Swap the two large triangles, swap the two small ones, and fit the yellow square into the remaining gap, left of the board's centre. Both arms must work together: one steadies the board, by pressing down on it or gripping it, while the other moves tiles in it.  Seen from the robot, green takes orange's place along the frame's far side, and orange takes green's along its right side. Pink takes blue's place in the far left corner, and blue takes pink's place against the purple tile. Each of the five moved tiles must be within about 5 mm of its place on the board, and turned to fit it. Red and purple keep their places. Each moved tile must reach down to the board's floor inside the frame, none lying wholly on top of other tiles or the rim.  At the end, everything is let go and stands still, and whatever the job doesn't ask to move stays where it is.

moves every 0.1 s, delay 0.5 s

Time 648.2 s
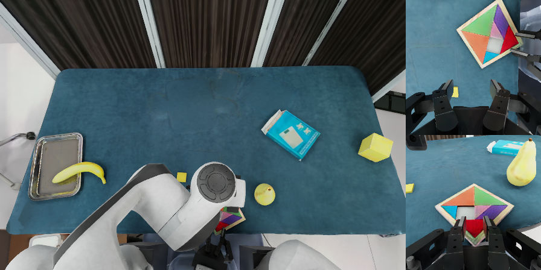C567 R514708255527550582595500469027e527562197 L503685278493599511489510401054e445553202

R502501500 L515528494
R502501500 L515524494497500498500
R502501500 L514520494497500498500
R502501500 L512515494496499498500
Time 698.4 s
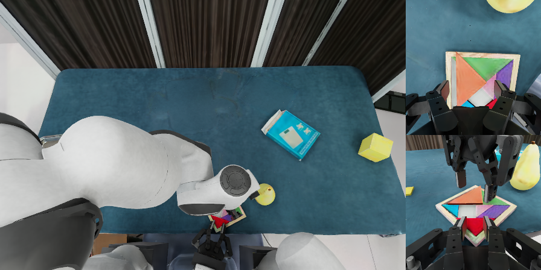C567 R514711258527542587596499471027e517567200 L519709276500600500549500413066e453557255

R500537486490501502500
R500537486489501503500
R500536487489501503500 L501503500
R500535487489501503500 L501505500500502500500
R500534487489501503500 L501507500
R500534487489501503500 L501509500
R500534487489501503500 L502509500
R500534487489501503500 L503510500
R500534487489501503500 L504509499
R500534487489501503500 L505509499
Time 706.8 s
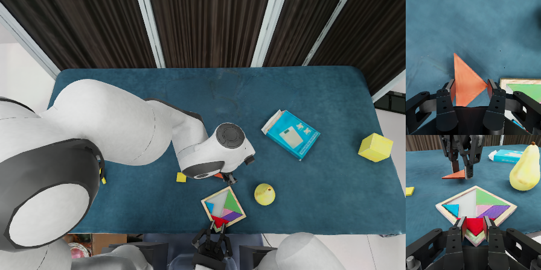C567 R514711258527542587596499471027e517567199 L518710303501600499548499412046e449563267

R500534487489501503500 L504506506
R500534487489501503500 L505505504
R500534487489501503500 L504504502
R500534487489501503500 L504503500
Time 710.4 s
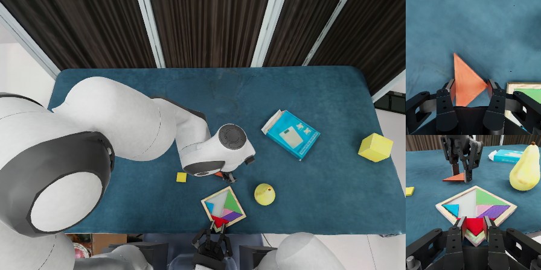C567 R514711258527542587596499471027e517567199 L519712304499600501546501411046e450565270

R500534487489501503500 L503488499
R500534487489501503500 L503484499
R500534487489501503500 L501482495498498498500
R500534487489501503500 L497483491498497498500
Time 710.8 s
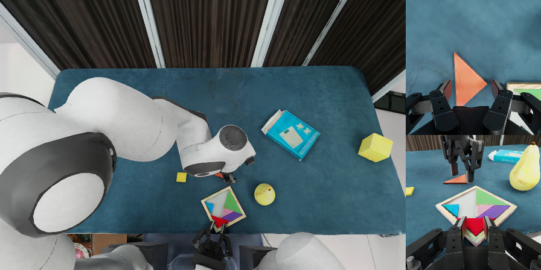C567 R514711258527542587596499471027e517567199 L519713304499600501546502411060e451565270

R500534487489501503500 L492486477496493496514
R500534487489501503500 L489489463495490494514
R500534487489501503500 L488491468497491495514
R500534487489501503500 L486492464497490495500
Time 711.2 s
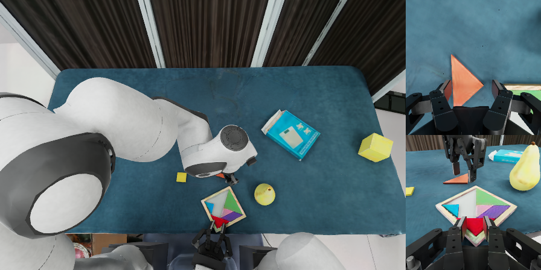C567 R514711258527542587596499471027e517567199 L521711303500600500547500412060e450564269

R500534487489501503500 L486492464498487494500
R500534487489501503500 L489492466498487494500
R500534487489501503500 L487494468499488495500
R500534487489501503500 L487495473500489496500
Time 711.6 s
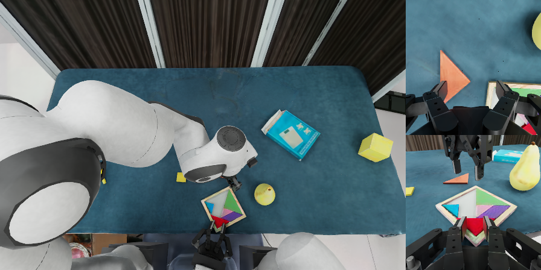C567 R514711258527542587596499471027e517567199 L521709295506600495554492416074e448562267

R500534487489501503500 L488495478500490497500
R500534487489501503500 L489495483500491497500
R500534487489501503500 L490496488501492498500
R500534487489501503500 L491496492502493498500e502492482
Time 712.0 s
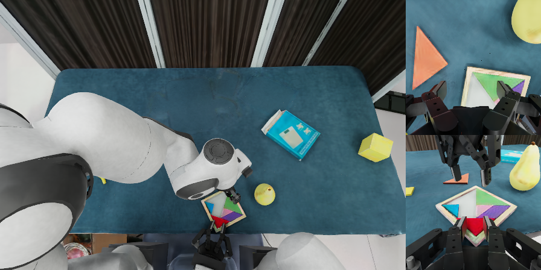C567 R514711258527542587596499471027e517567199 L520709284514599491562485423074e447560263

R500534487489501503500 L491497494502494499500
R500534487489501503500 L492497494502495499500
R500534487489501503500 L492497497502496500500
R500534487489501503500 L492497500498476502500
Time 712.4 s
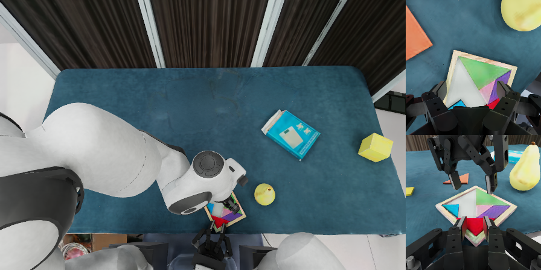C567 R514711258527542587596499471027e517567199 L519708276519598490567480428074e446558261

R500534487489501503500 L493497503494456505500
R500534487489501503500 L493496504491442506500
R500534487489501503500 L493496504490437508500
R500534487489501503500 L493497504490435508500
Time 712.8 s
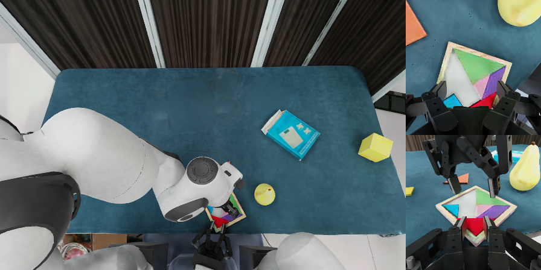C567 R514711258527542587596499471027e517567199 L519708273521597490569478431074e446558260

R500534487489501503500 L493497504490434508500
R500534487489501503500 L494501504494453506500
R500534487489501503500 L494503504498473504500
R500534487489501503500 L493503504501488503500e513497487
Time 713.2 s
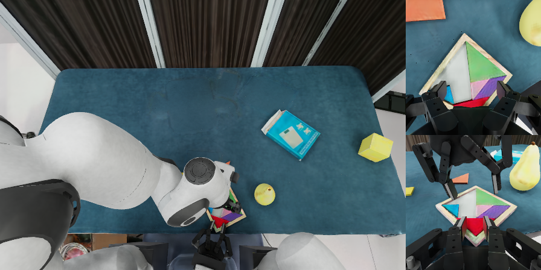C567 R514711258527542587596499471027e517567199 L519708273523597489594475477074e447557258

R500534487489501503500 L493502504502494502500e509497489
R500534487489501503500 L495499504502498501500
R500534487489501503500 L496498505503500501500
R500534487489501503500 L495497506503499501500
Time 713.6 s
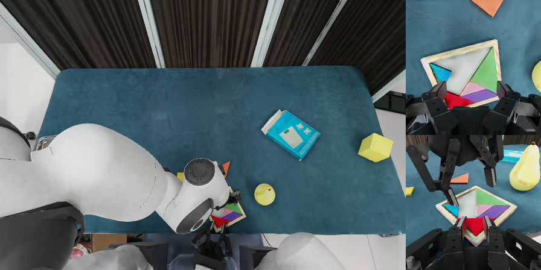C567 R514711258527542587596499471027e517567199 L519708273522597490594482530074e450556255

R500534487489501503500 L495497506503499501500
R500534487489501503500 L496497505
R500534487489501503500 L496498503
R500534487489501503500 L497499501
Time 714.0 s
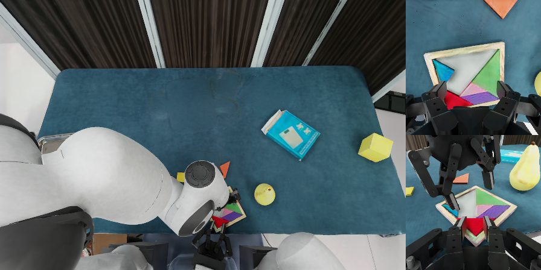C567 R514711258527542587596499471027e517567199 L518710272522597490592483534074e452556254

R500534487489501503500 L498500499
R500534487489501503500 L499501498
R500534487489501503500
R500534487489501503500
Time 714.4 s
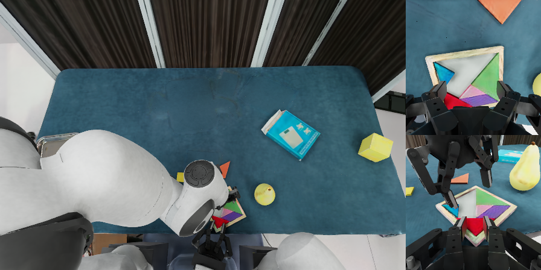C567 R514711258527542587596499471027e517567199 L518709274521597492592483535074e452556253

R500534487489501503500
R500534487489501503500
R500534487489501503500 L502503501
R500534487489501503500 L503505502499501499500
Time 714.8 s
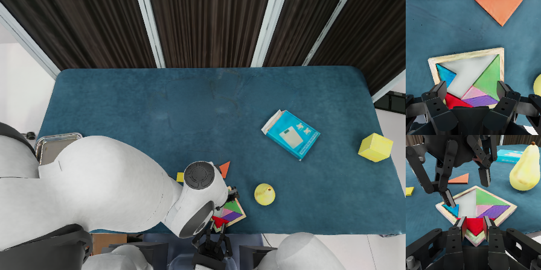C567 R514711258527542587596499471027e517567199 L517709274520598493592483534074e453555251

R500534487489501503500 L503506501
R500534487489501503500 L504507500
R500534487489501503500 L505507499
R500534487489501503500 L505507499
R500534487489501503500 L506507498
R500534487489501503500 L506507498497501499500
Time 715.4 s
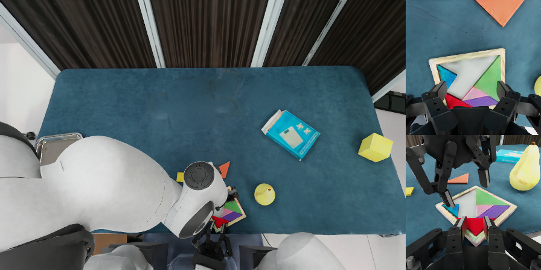C567 R514711258527542587596499471027e517567199 L516709275520598494593483534074e453555251

R500534487489501503500 L506506498497501498500
R500534487489501503500 L507506498497501498500
R500534487489501503500 L507505498497501498500
R500534487489501503500 L507505497497501498500
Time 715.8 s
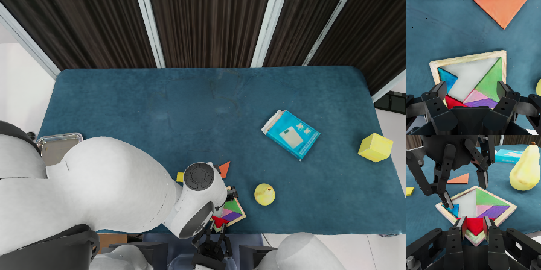C567 R514711258527542587596499471027e517567199 L516710275520598495593483534074e454556251

R500534487489501503500 L507505498497501498500
R500534487489501503500 L506504499497500498500
R500534487489501503500 L505502500
R500534487489501503500 L503501501
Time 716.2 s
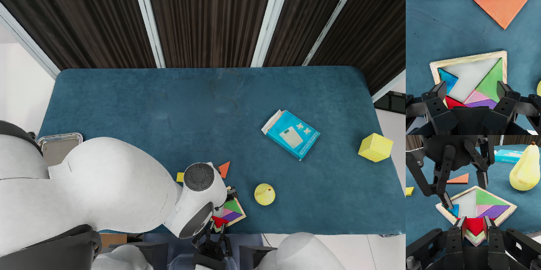C567 R514711258527542587596499471027e517567199 L516710275519598495593483533074e455556252

R500534487489501503500 L501499502
R500534487489501503500 L499498502
R500534487489501503500 L498499501
R500534487489501503500 L498499500
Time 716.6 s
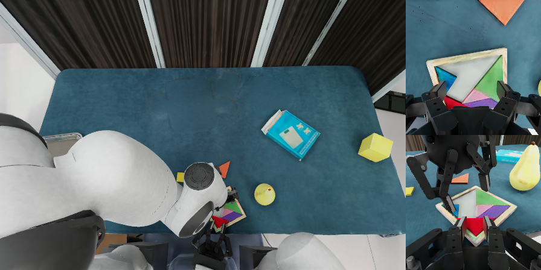C567 R514711258527542587596499471027e517567199 L517712274521597492593483533074e454557255

R500534487489501503500 L498499499
R500534487489501503500 L498499499
R500534487489501503500 L499499499
R500534487489501503500 L498499499
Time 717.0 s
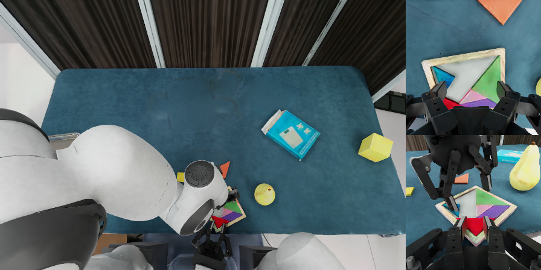C567 R514711258527542587596499471027e517567199 L518712274522597492592482534074e454558257

R500534487489501503500 L498499499
R500534487489501503500 L498499499
R500534487489501503500 L498500499
R500534487489501503500 L498500499
R500534487489501503500 L497500499
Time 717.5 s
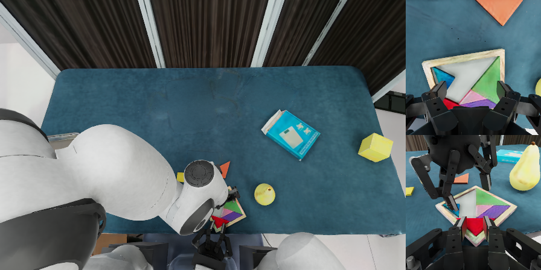C567 R514711258527542587596499471027e517567199 L518712275522597492592482534074e454558257

R500534487489501503500 L497500499
R500534487489501503500 L498500500
R500534487489501503500
R500534487489501503500
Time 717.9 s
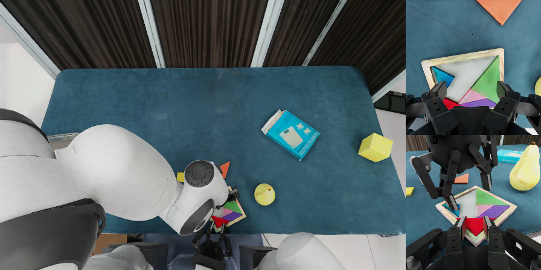C567 R514711258527542587596499471027e517567199 L518712274522597492592482534074e454558257

R500534487489501503500
R500534487489501503500 L499499501501500501460
R500534487489501503500 L499499501501500501460
R500534487489501503500 L499499501501500501460
R500534487489501503500 L499499500501500501469
R500534487489501503500 L499500500500500501484
R500534487489501503500 L499500499500500501494
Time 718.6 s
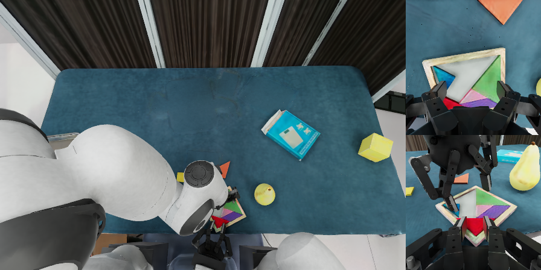C567 R514711258527542587596499471027e517567199 L518712274522597492592482534074e454558256

R500534487489501503500
R500534487489501503500
R500534487489501503500 L500495499
R500534487489501503500 L500489499
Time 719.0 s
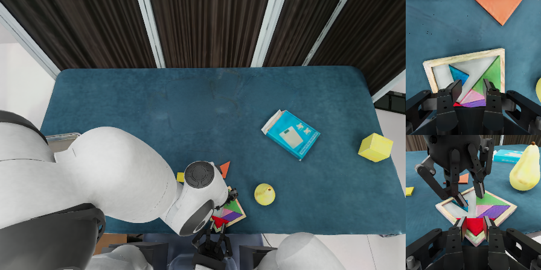C567 R514711258527542587596499471027e517567199 L518711274521597493593482533028e454557255

R500534487489501503500 L498487500500497501500
R500534487489501503500 L497487502501495503500
R500534487489501503500 L492490504503491507500
R500534487489501503500 L489493504504488511500
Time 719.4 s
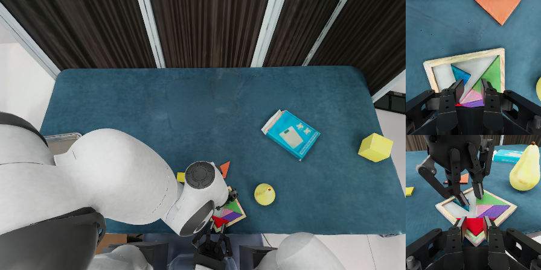C567 R514711258527542587596499471027e517567199 L518711274521598493593483532028e454557254

R500534487489501503500 L489495503506487513509
R500534487489501503500 L491496504506487514509
R500534487489501503500 L495496504505490511508
R500534487489501503500 L498498505503492508500
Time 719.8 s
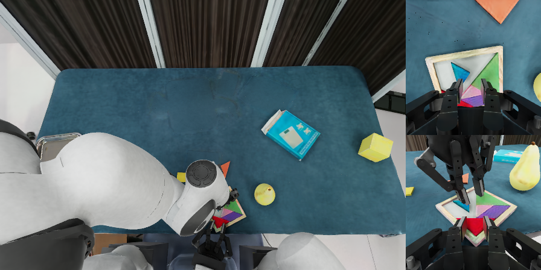C567 R514711258527542587596499471027e517567199 L517709274518598492592485535028e453555250

R500534487489501503500 L500501505502494505500
R500534487489501503500 L502504505501496503500
R500534487489501503500 L503505504
R500534487489501503500 L505504502
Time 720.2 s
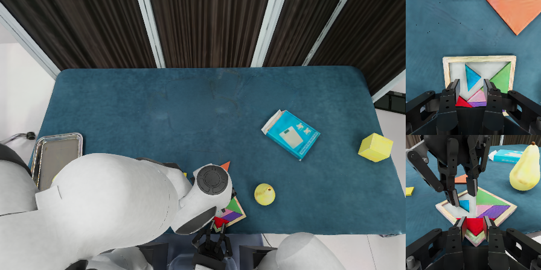C567 R514711258527542587596499471027e517567199 L513708274504600498588497547036e456554244

R500534487489501503500 L507504501
R500534487489501503500 L508504500
R500534487489501503500 L508504500
R500534487489501503500 L508504500
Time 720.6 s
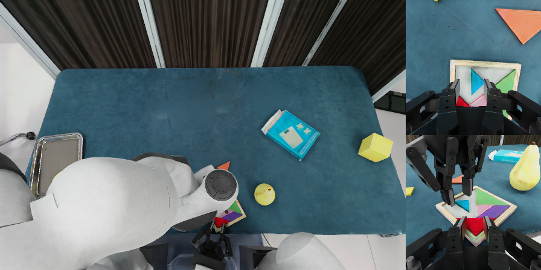C567 R514711258527542587596499471027e517567199 L511708275499600502586500551036e456553242

R500534487489501503500 L507504499
R500534487489501503500 L506505499
R500534487489501503500 L504505498
R500534487489501503500 L502504498
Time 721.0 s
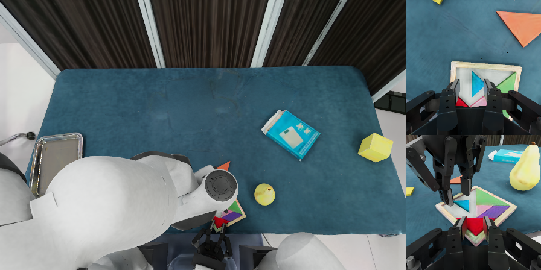C567 R514711258527542587596499471027e517567199 L511708275499600502586500551036e456553242

R500534487489501503500 L501502499
R500534487489501503500
R500534487489501503500 L499498501
R500534487489501503500 L499498502
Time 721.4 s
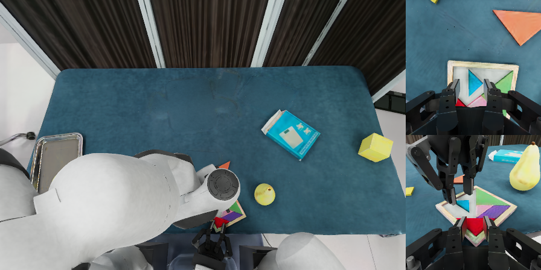C567 R514711258527542587596499471027e517567199 L512709275500600501586500551036e456554244

R500534487489501503500 L499498502
R500534487489501503500 L499498502
R500534487489501503500 L499498502
R500534487489501503500 L499498501
